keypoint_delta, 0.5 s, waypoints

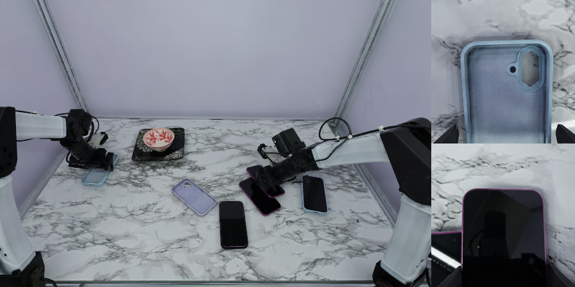R 182 623 547, -32 85 41, 89 11 45, 72. L -408 622 597, 3 95 32, 99 1 -12, 89. Camera 645, 1 65 76, 100 -1 0

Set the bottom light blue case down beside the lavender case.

R445463488509501503483491506 L500511502506497504497499505
